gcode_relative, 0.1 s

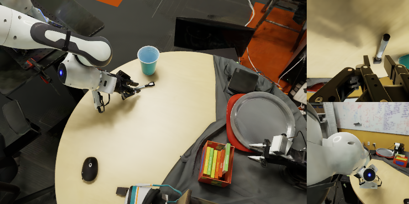R 601 119 34, 37 64 -67, -84 54 5, 30. Camera 1026 -239 966, -31 34 -89, 73 68 1

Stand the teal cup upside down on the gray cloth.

G91 G1 X-2.7 Y2.2 Z6.7 A2.4 B7.4 C-4.2 S69.9
